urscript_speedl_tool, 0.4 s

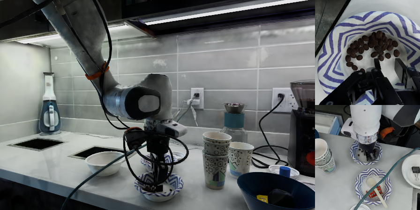R -1 309 568, -1 100 -1, -24 0 97, 30. Camera 323, 0 9 100, 100 1 0

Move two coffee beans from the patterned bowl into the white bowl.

speedl(in_tool([0.012, 0.001, -0.001, 0.00, 0.00, 0.00]), a=5)
rq_move(170)
